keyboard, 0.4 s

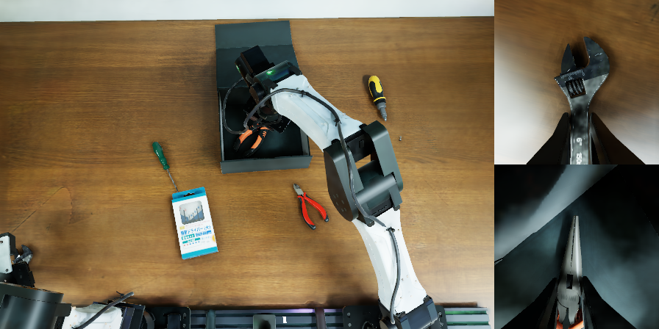R 47 882 436, 1 98 20, 84 11 -54, 20. L -475 887 72, -10 95 31, 95 1 30, 16. Camera 903, 0 94 34, 100 0 0

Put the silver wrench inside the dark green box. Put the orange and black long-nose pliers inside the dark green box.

R> a1 x20 L> x16
